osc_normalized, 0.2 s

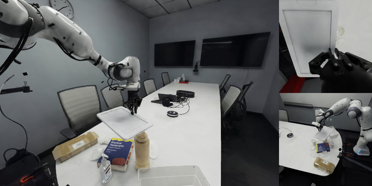R 645 -135 335, 1 2 -100, 96 -27 1, 24. Camera 99 -537 662, 81 52 -28, 54 -84 -2

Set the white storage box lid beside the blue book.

[0.032, 0.126, -0.006, 0.001, 0.000, -0.068, 1.00]
